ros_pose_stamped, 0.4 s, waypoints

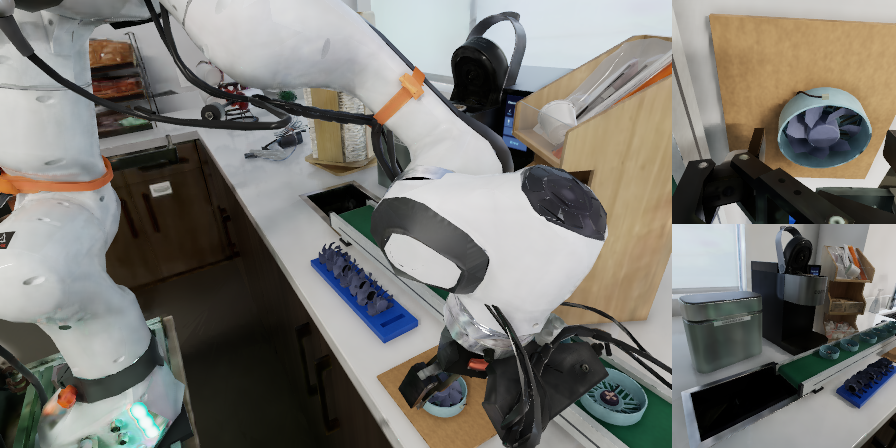R 368 -305 27, 2 34 -94, -100 4 0, 83. Camera 95 -566 488, 41 77 -48, 85 -52 -10
pose: {position: {x: 0.3679, y: -0.3054, z: 0.0266}, orientation: {x: -0.682, y: 0.711, z: 0.118, w: 0.124}}
gripper: {position: 0.0830}

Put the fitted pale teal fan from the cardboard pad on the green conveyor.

pose: {position: {x: 0.3660, y: -0.3047, z: 0.0183}, orientation: {x: -0.683, y: 0.710, z: 0.121, w: 0.122}}
gripper: {position: 0.0822}
